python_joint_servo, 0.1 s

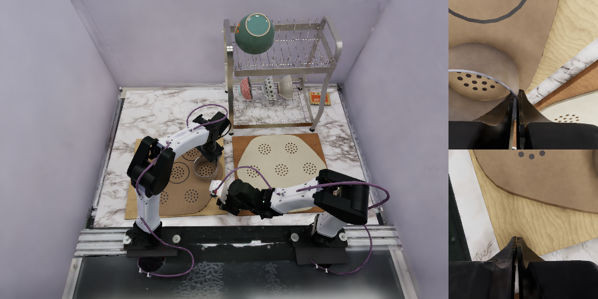R joints 69 94 33 22 -4 -4, 118 51 31, 19 75 -63, 97 -25 0, 0. L joints -35 113 82 -52 -8 -76, 309 79 56, 18 5 -98, 65 -75 8, 4. Camera -165 40 972, 50 0 -87, -1 -100 0
right.servo_j([1.213, 1.638, 0.577, 0.385, -0.075, -0.078])
right.gripper.move(0.000)
left.servo_j([-0.611, 1.965, 1.424, -0.913, -0.139, -1.331])
left.gripper.move(0.004)

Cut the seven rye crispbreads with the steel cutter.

right.servo_j([1.212, 1.670, 0.557, 0.346, -0.075, -0.077])
left.servo_j([-0.605, 2.000, 1.387, -0.892, -0.154, -1.333])
left.gripper.move(0.000)
